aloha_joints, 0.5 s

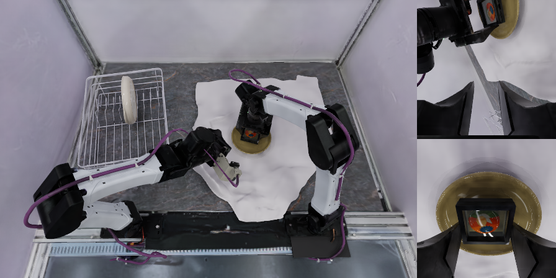R joints 30 113 82 -48 13 47, 339 -118 41, 27 -10 -96, -30 -95 1, 69. L joints -57 72 44 -7 -8 83, 251 20 162, 54 -61 -58, -42 41 -81, 33. Camera -160 47 890, 49 0 -87, -1 -100 -1
[-0.989, 1.260, 0.763, -0.121, -0.137, 1.447, 0.40, 0.529, 1.969, 1.434, -0.845, 0.221, 0.817, 0.84]

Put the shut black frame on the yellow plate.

[-0.989, 1.260, 0.763, -0.121, -0.137, 1.447, 0.41, 0.535, 1.968, 1.390, -0.811, 0.221, 0.817, 0.60]
